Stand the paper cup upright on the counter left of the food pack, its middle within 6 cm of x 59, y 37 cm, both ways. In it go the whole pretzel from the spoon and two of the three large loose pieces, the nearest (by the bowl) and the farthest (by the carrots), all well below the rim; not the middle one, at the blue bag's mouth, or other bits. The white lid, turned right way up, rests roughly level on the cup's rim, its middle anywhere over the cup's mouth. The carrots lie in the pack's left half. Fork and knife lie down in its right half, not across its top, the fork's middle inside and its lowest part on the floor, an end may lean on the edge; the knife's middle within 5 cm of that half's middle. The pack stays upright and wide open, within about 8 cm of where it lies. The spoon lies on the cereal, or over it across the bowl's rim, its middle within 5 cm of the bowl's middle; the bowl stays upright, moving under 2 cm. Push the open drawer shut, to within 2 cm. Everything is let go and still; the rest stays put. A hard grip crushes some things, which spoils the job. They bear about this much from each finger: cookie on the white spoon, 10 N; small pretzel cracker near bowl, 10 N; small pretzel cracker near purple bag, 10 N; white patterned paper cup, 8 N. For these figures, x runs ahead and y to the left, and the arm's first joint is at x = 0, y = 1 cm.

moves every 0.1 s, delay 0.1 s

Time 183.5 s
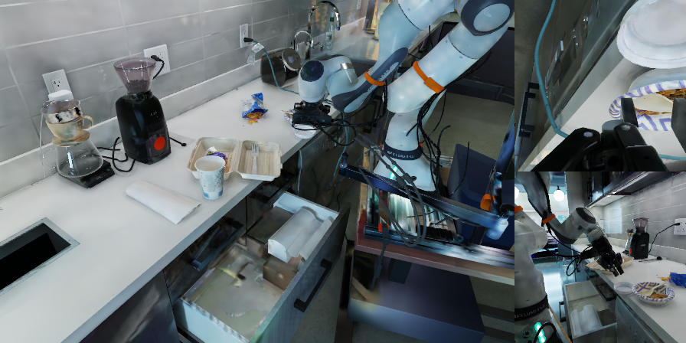C534 R552638554515575564402501522026e631520473

R493504503483498506500
R493506499487497505500
R493506496493497504500
R493504494496497504500
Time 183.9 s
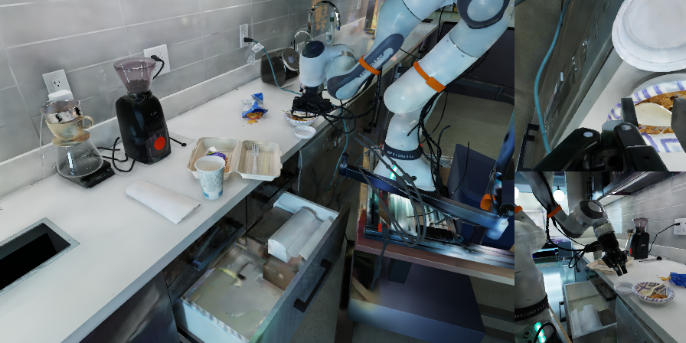C534 R552638557513585551403502522026e633518479

R493503494498498504500
R494502494499498503500
R494502495500498503500
R496502496500498503500
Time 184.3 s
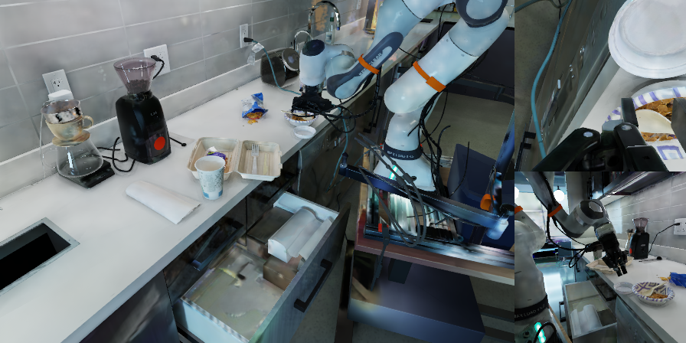C534 R551638556511586549402501521026e633518480

R499502498
R501502499
R503501500
R502500501
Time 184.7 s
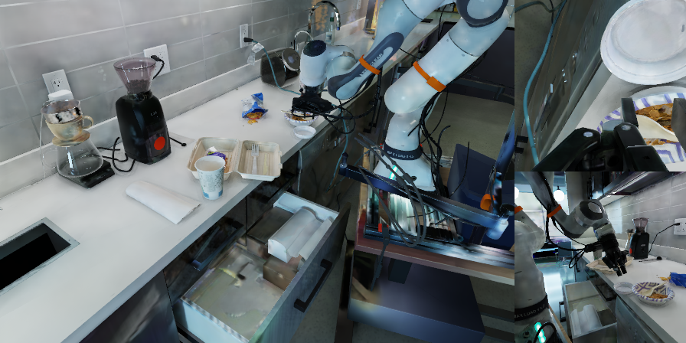C534 R550639555509587549402499520026e634517480

R501499501
R501498501
R501498501
R501498501
R501498501
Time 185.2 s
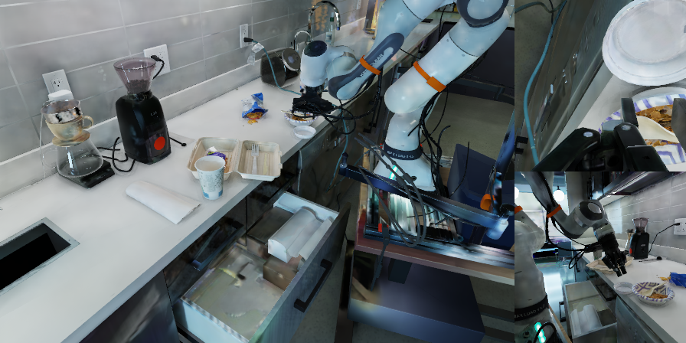C534 R550639555509587549402499520026e634518480

hold
hold
hold
hold
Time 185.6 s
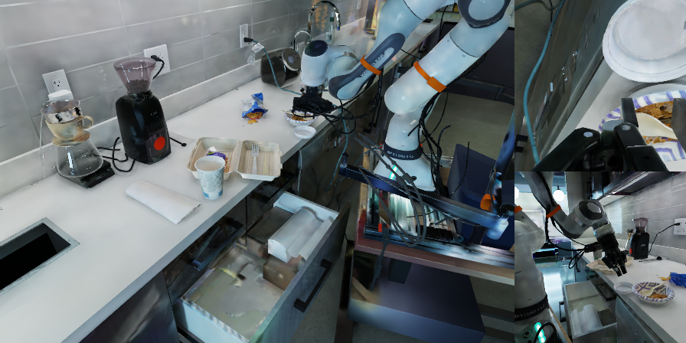C534 R550638556509587549402498520026e634518479

hold
R506508498508501498500
R511516498516501496500
R516522498524500494500
R519525501528500494500
R516523504523500495500
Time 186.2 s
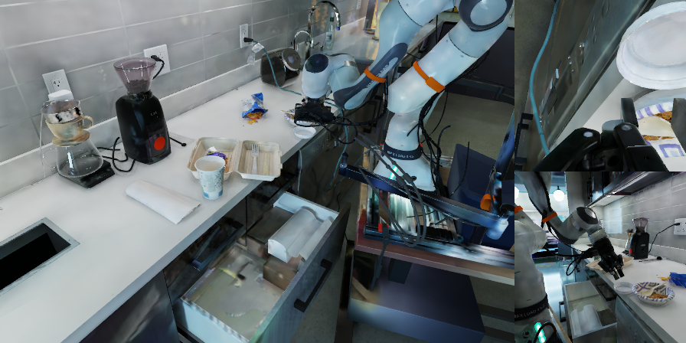C534 R554644553512576564402499520026e631520475

R511520505518500496500
R504517506511500497500
R499516505506500498500e468497510
R496517504e468494517
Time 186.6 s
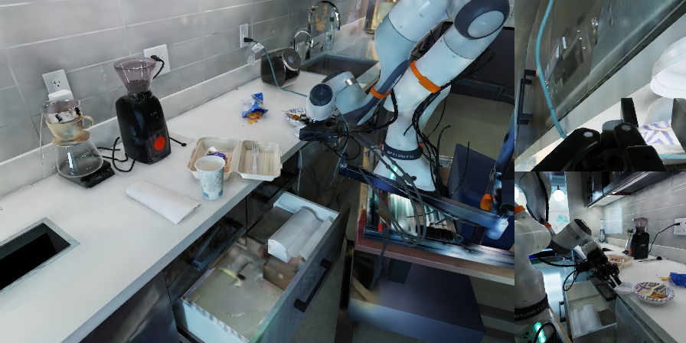C534 R559649554514565575402498520026e624522469

R493519501
R491516499
R489512497497500500500
R488507497497499501474
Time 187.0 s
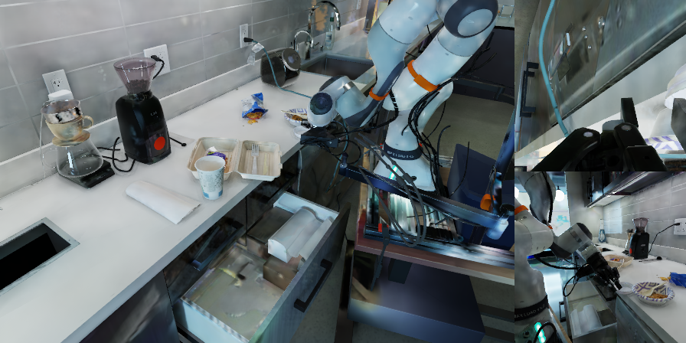C534 R560653555516563576402499521026e619522471

R488505497498499501474
R488504498498499501477
R489503499498499500487
R491503499
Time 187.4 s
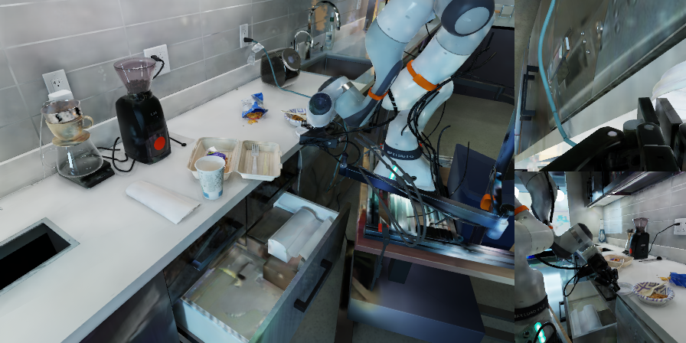C534 R559653555515563576402499520003e617521472

R494503498
R497503498
R499503497
R499503497
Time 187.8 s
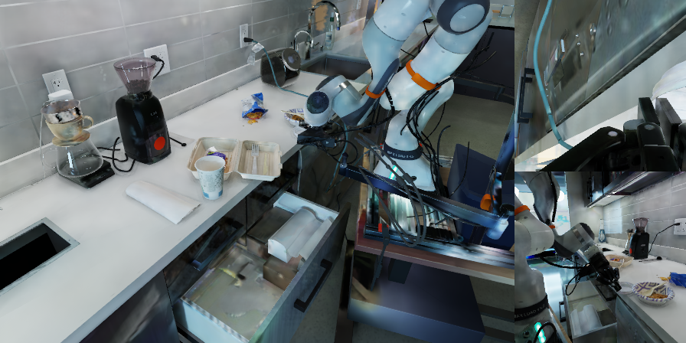C534 R558653555515564575402499521003e616521474

R499503497
R501503497
R501501492
R500499487
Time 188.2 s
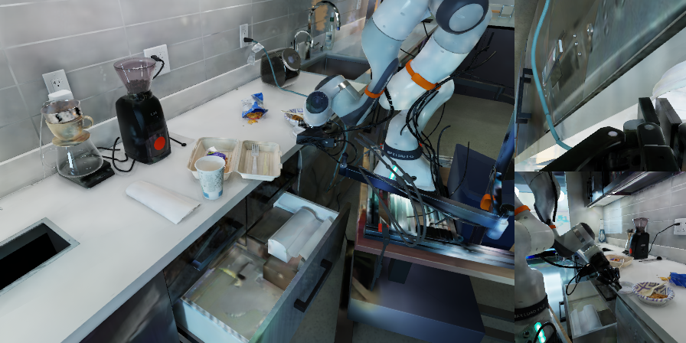C534 R557653555515564575402499520003e616521474

R500489485
R501478485
R503467488
R505459494
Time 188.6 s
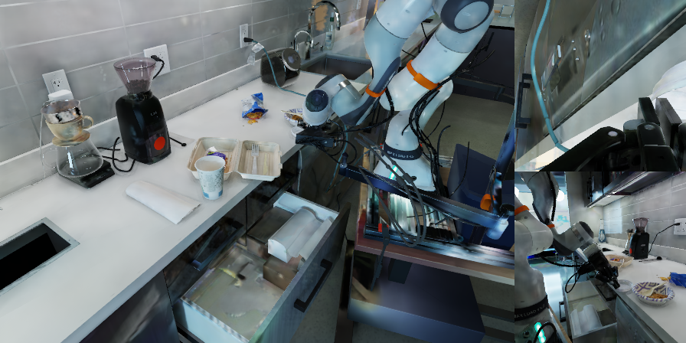C534 R555651551514566573402498521003e620520474

R505464498
R505473501503499499497
R506481502503499500497
R508487502
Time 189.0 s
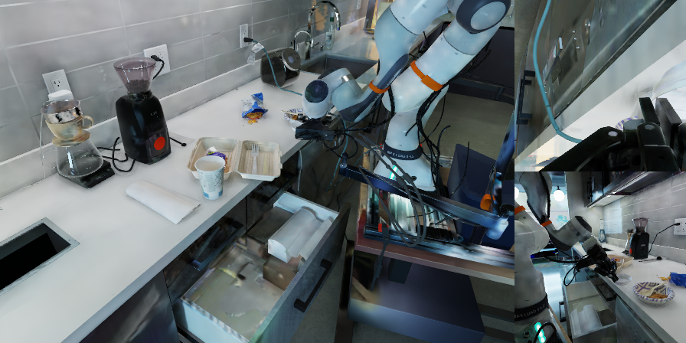C534 R554645550514566574402499520003e627520474

R509489502
R509490501
R507490501
R505492501e510502496
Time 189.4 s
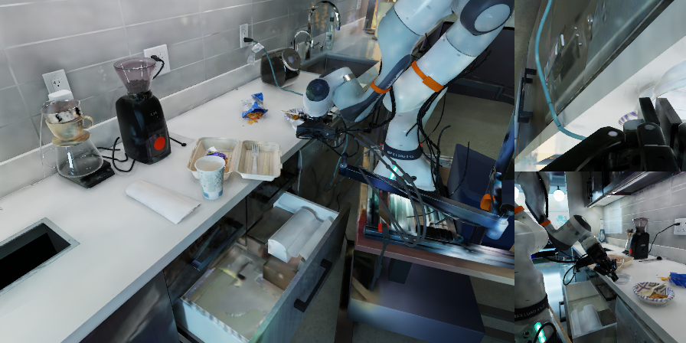C534 R556644550515566574402499520003e629520472

R503495501e505501499
R501498501
hold
R499502501
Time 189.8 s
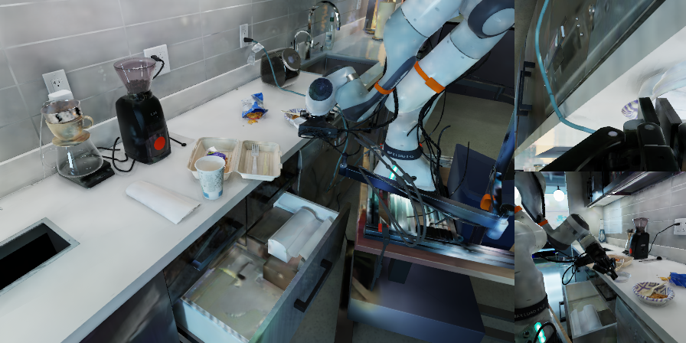C534 R557642551514564575402498520003e633521471

R499502500
R499502500
R499502500
R499502500
R499502500
R498502500
R498501500
R498500501
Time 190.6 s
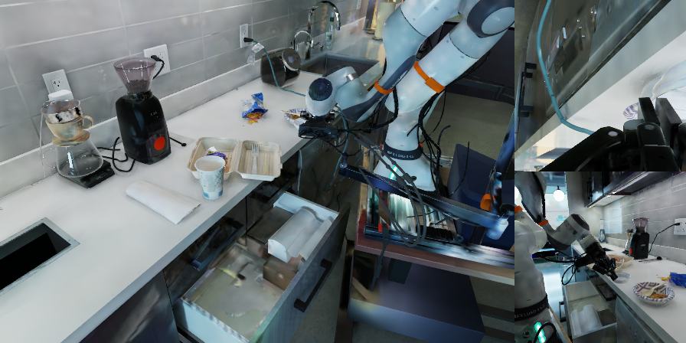C534 R557642551514565575402499520003e632521471

R498499501
R498499501
R498499501
hold
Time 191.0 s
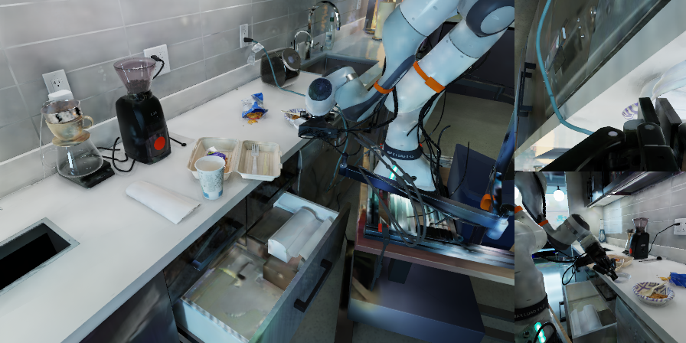C534 R557642551514565575402499520003e632521472

hold
hold
hold
R496498500494497499497
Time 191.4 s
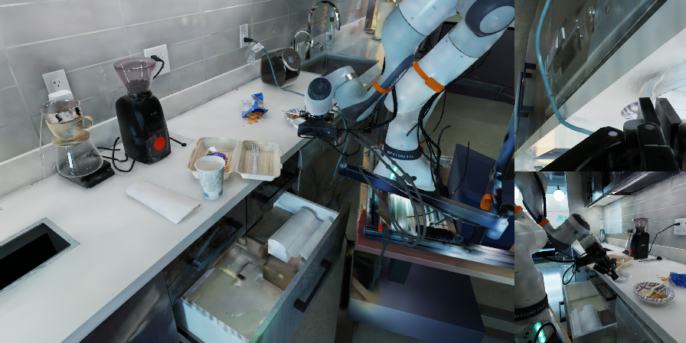C534 R556642551514565575402499520003e632521472

R492496501488493498497
R484494502476486497497
R478493500467480497497
R475492499460476497497
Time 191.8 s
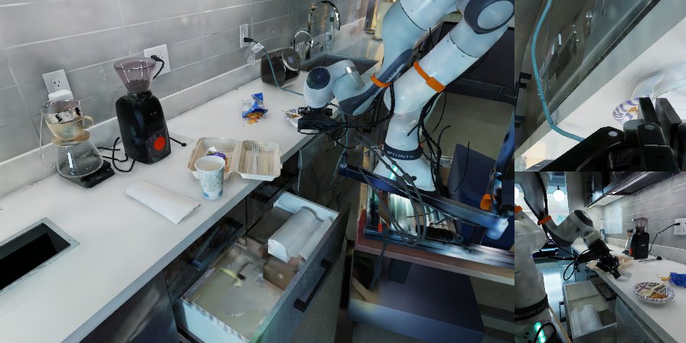C534 R554640553512573567401504514003e634519476

R473491497458473497497
R469492495456472497497
R466493493456472498497
R465495493456472497497
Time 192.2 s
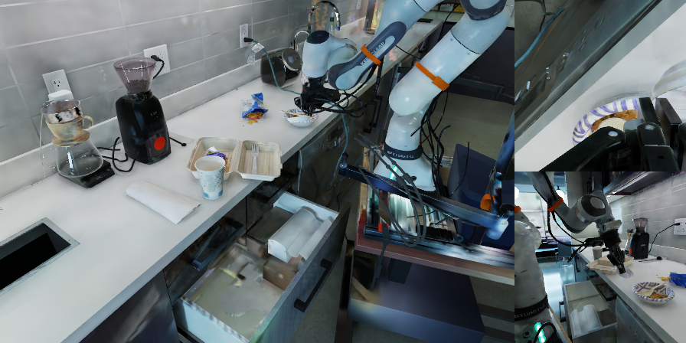C534 R549636556504594534401509489003e638515490

R465497494456472496497
R465499494459473491497
R464501496463474487497
R462504497467475482497
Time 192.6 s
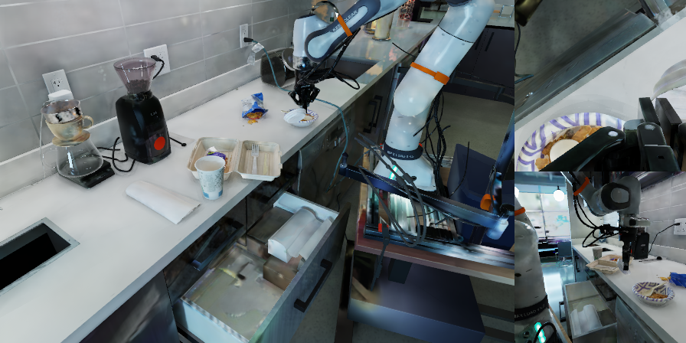C534 R544634556508600494408505462003e629513507

R460507497469476479497
R459510498469477477497
R459512499470477476497
R459513501470477476497
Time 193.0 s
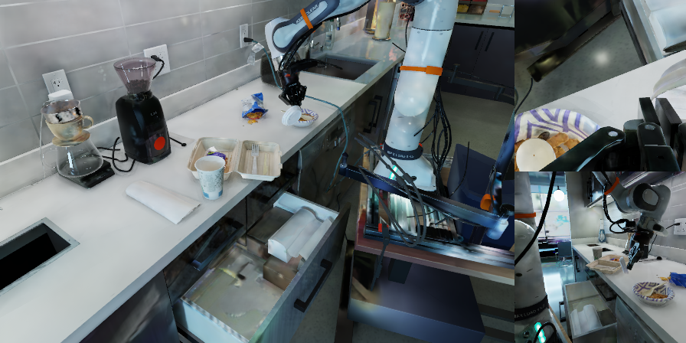C534 R539635557534589470420511441003e605518521

R458513501470478476497
R459513501471478477497
R460512504472478478497
R464511505475480481497
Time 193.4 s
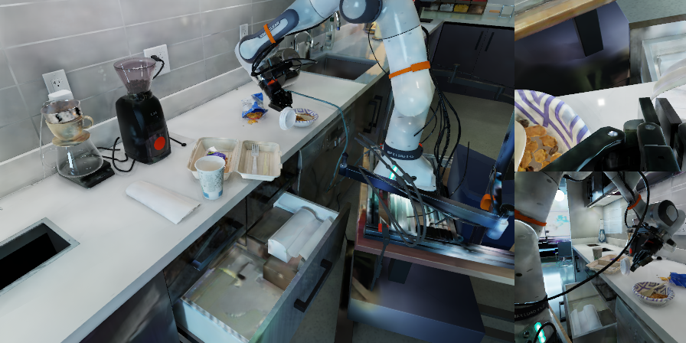C534 R533639558563565457437510423003e578535535

R465509506478483484497
R466506507484487491497
R469504505488491495497e467568505
R474504502493494499497
